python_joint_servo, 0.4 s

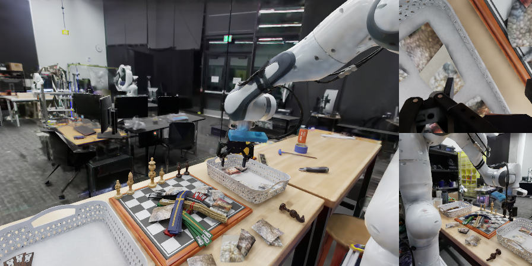R joints -11 -3 -3 -133 3 132 21, 496 -124 119, 2 3 -100, 60 80 3, 83. Camera 58 498 443, 70 -67 -24, -68 -73 6
arm.servo_j([-0.196, -0.053, -0.059, -2.313, 0.052, 2.304, 0.360])
arm.gripper.move(0.083)

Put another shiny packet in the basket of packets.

arm.servo_j([-0.145, -0.242, 0.111, -2.529, 0.036, 2.317, 1.231])
arm.gripper.move(0.082)
